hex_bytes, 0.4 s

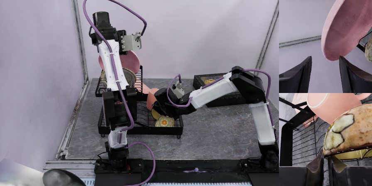R 79 672 912, -19 34 92, 74 66 -10, 6. L -115 372 931, 25 43 87, 8 88 -46, 43. Camera 790, 0 55 83, 100 0 0

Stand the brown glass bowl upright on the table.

83B7DE7F296D9A6796FFF7EA7FE7F38007FD7EB7FA
